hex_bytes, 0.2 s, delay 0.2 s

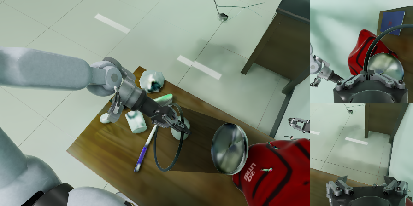R 531 707 285, 17 81 56, 95 1 -30, 90. L 101 601 211, 82 44 -37, -43 89 12, 4. Camera 980, 0 89 46, 100 0 0

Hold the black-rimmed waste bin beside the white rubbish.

80080080080080080000071777971082A6386E4FFF
